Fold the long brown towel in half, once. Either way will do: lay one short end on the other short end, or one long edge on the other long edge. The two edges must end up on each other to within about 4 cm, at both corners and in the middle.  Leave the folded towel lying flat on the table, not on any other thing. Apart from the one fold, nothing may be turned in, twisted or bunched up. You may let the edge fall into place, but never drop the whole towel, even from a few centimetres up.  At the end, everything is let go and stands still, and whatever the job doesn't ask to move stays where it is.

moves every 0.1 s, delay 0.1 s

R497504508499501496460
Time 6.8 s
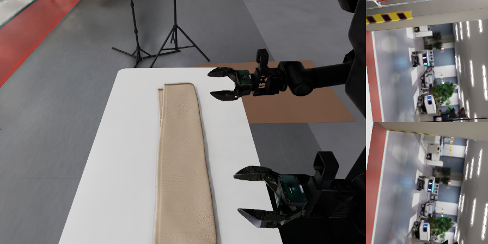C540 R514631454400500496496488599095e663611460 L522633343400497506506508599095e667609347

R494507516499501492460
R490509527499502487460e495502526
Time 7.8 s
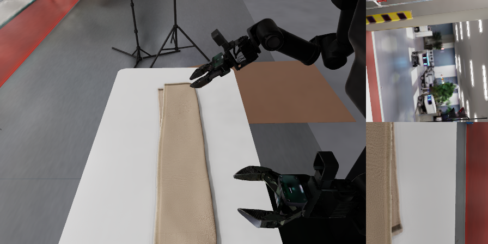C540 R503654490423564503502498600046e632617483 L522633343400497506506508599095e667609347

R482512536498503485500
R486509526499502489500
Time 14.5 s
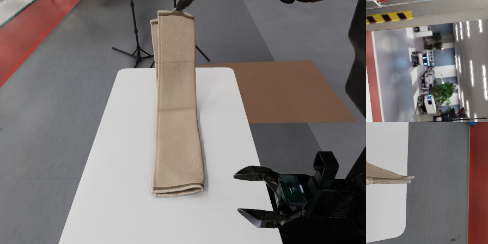C540 R493586514427568498497500600009e602570527 L522633343400497506506508599095e667609347

R501487466498499500492e507477510
R502483457498498500492e506472510
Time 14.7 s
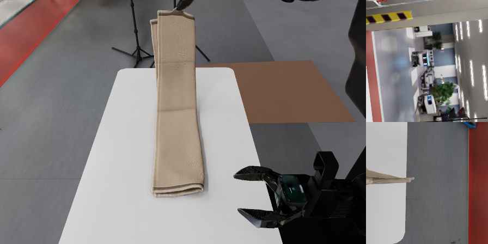C540 R493583508426567496497503600009e603568528 L522633343400497506506508599095e667609347

R504483449499498499492
R503482439498498500492
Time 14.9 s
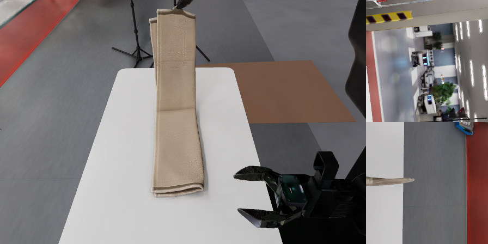C540 R494580499427568494496505600009e603563530 L522633343400497506506508599095e667609347

R502483433497497501492
R503486429496496500492
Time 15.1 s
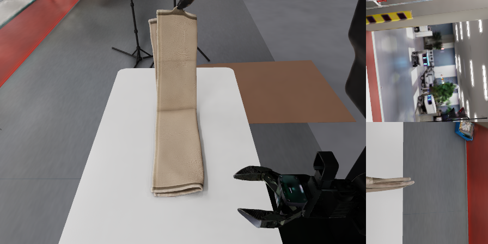C540 R495575483427567491495507600009e598562528 L522633343400497506506508599095e667609347

R503492428496497500492
R503496428495497500492e473503485
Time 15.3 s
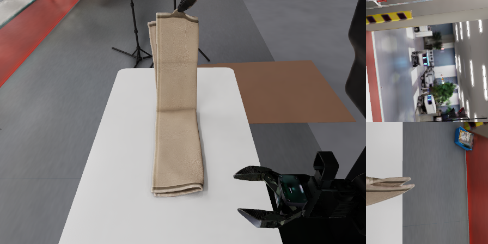C540 R495573470427567489494510599009e592563525 L522633343400497506506508599095e667609347

R505506427494496500492e476503485
R505511431495497500492
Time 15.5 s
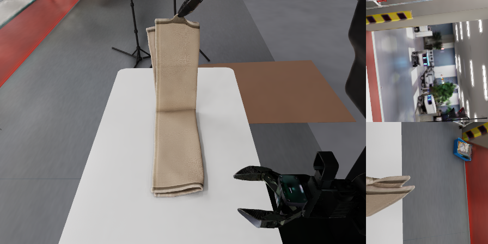C540 R496574458427567485493514599009e588564522 L522633343400497506506508599095e667609347

R507520430495496499492
R507525430494496499492
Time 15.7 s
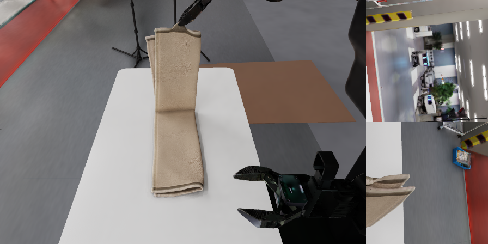C540 R496577441427566481491519598009e582569516 L522633343400497506506508599095e667609347

R507533434494496498492e483518477
R508539437494496497492e487517478
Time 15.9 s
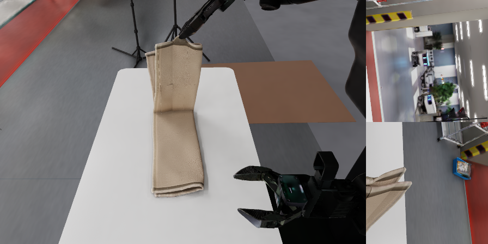C540 R497583428428565476489524596009e578573511 L522633343400497506506508599095e667609347

R507544443496497498492
R508548443495497498492
